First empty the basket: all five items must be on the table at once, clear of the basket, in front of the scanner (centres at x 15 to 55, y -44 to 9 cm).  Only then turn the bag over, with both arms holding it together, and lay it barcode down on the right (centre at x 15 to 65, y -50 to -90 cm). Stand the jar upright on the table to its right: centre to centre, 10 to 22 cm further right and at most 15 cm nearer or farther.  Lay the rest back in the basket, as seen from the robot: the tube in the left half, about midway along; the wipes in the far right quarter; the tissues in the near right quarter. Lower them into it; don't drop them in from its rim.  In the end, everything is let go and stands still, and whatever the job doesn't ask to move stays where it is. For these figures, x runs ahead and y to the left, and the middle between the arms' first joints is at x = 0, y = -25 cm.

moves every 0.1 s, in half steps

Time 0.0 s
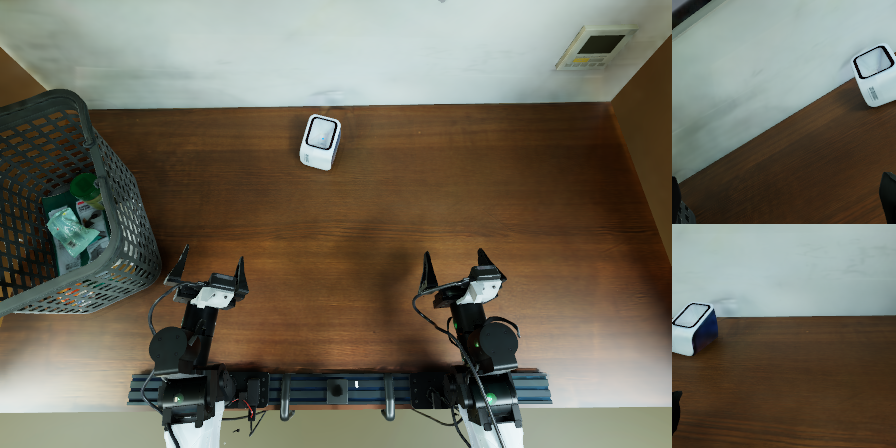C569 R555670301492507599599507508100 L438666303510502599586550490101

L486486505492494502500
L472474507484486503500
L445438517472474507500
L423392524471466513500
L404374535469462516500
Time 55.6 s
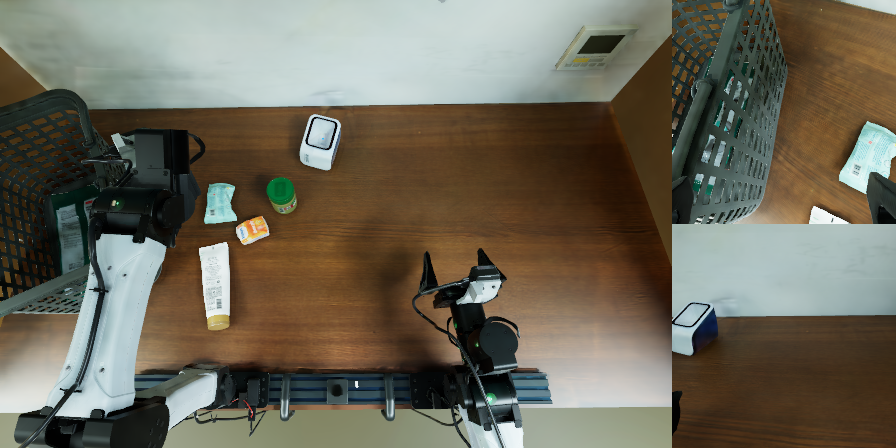C569 R555670301492507599599506508100 L413642326442564550577525558088

L379442486533442474500
L389458485540438464500
L399476485546436458505
L405486485550436453505
L407504483548434452500
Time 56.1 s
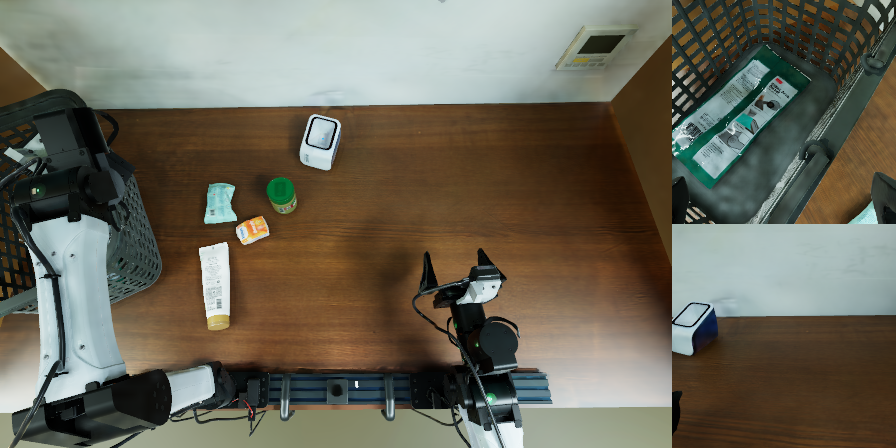C569 R555670301492507599599506508100 L387638323437569535543493590092

L405516481544432450500
L405546475533432448500
L404570471525432445500
L418592462515438445500
L430602457509444447500
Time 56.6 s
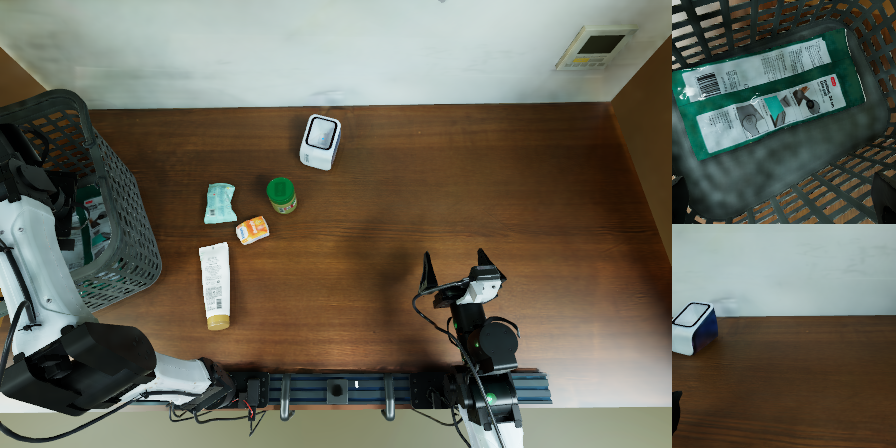C569 R555670301492507599599506508100 L368652316449584518497477597092

L446608453504452450500
L451614448498458452500
L463612450496466458500
L472612451496474464500
L482594463499484478500
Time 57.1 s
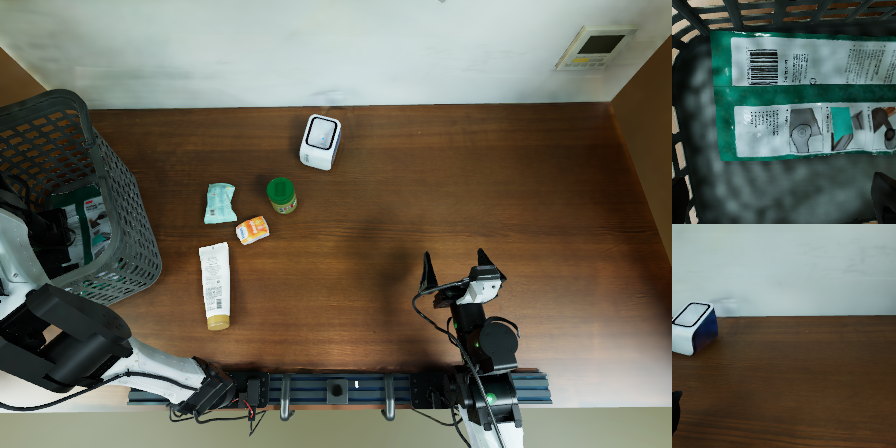C569 R555670301492507599599506508100 L357679305474597502462487592092

L485580475501492488500
L493546484502496494500
L497520488
L496504492
L496500492
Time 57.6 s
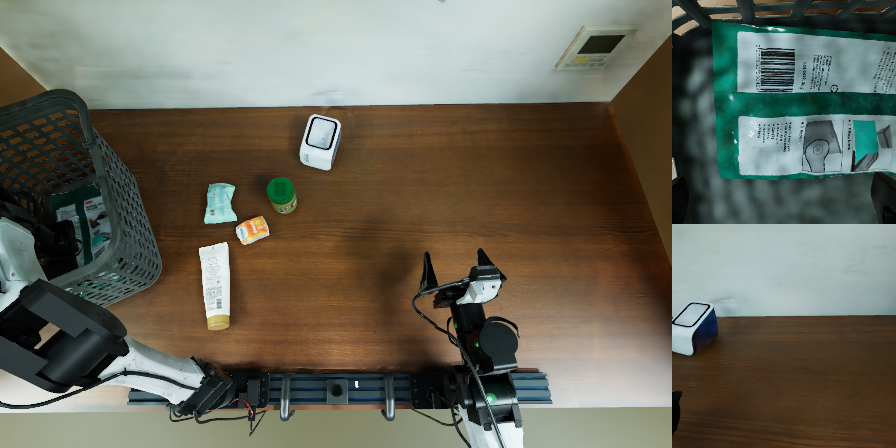C569 R555670301492507599599506508100 L356686303477597503459488591092

L496500492
L494500492
L496500492
L498500496
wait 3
L506524496498508496500
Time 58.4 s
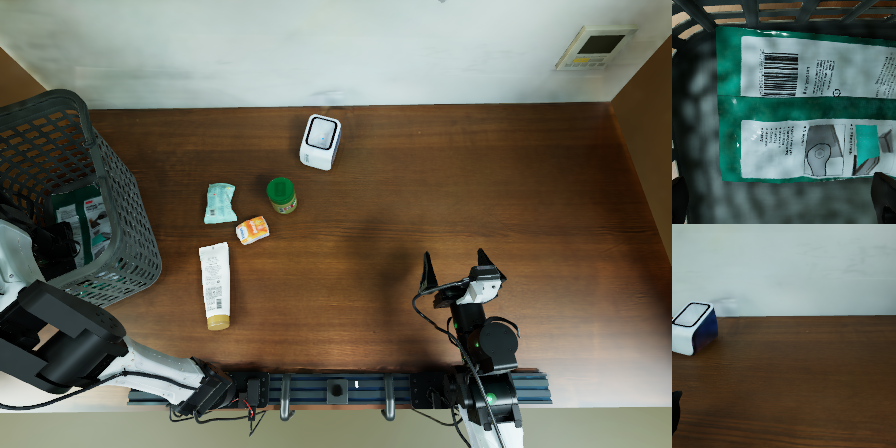C569 R555670301492507599599506508100 L356687302478597503459488590092

L510550494498512492500
L512570493500510494500
L508578498502506500500
L508572498500502502500
L508562496
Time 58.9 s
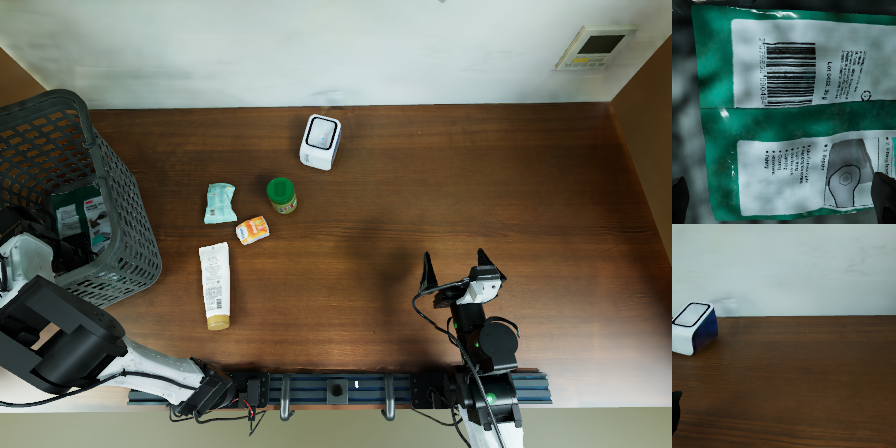C569 R555670301492507599599506508100 L357700302478597506462486591092

L504544504
L502534510500504500500
L501518518504508500500
L501506524508512502500
L503504522508512498500
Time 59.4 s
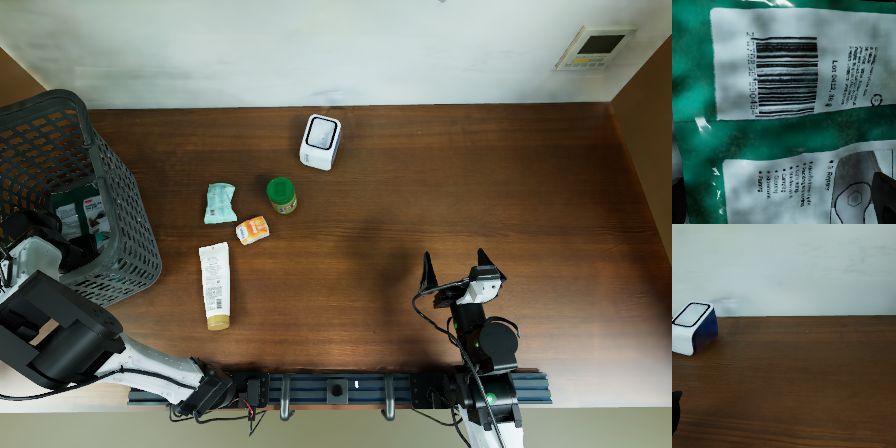C569 R555670301492507599599506508100 L356705304477597509465483592092

L505508516508510496500
L506514506506506492500
L508520498504502490500
L506518496502500492500
L506512498
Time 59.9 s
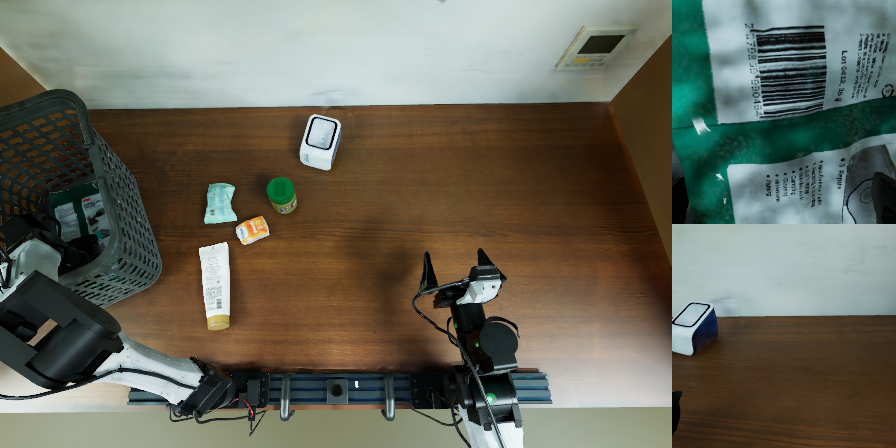C569 R555670301492507599599506508100 L356707304480597512466482592092

L504508502
L504508500
L504508500
L504508500
L504508500
L504508500
L504502500
L502498500
L502494506504508496500
L503490512508516496500
L507488522516510491500
L512486531523502487500
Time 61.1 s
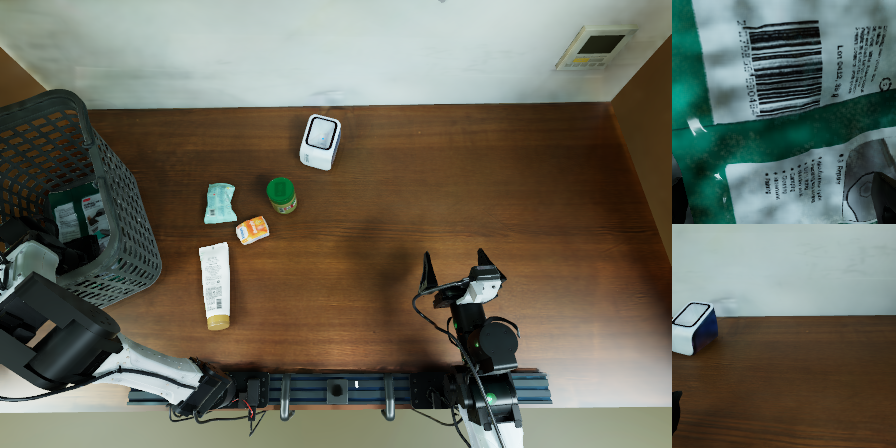C569 R555670301492507599599506508100 L357706304483597515469480593092

L514486535521496489500
L516488541521494489500
L516486539520494491500
L516484533518494495500
L511480525514496497500
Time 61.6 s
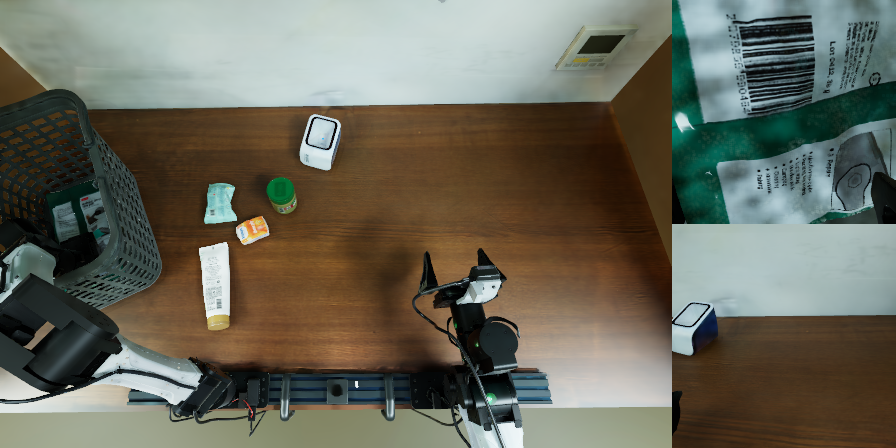C569 R555670301492507599599506508100 L357706307486596522464474590092

L513478519512498497500
L513468519514500499500
L511460517514500501500
L507444516518500505500
L503430514520498509500
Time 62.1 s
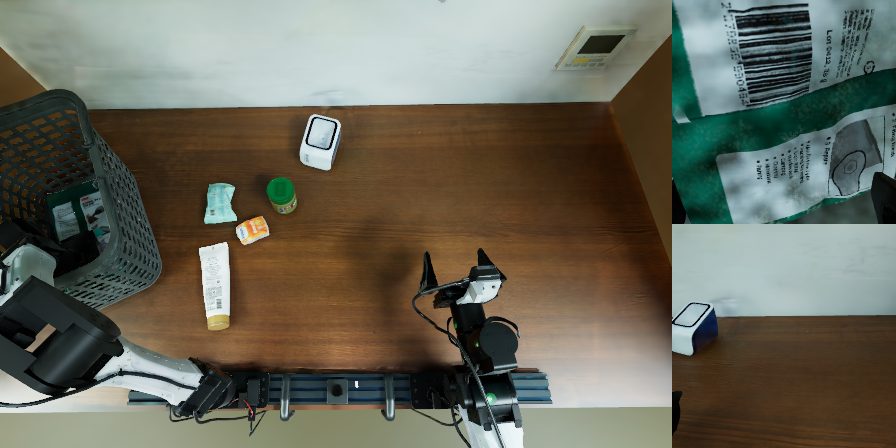C569 R555670301492507599599506508100 L359704308487596527464470589092

L501418516523498511500
L497412518525498511500
L493408518527498511500
L493402522527498511500
L493396524531500513500
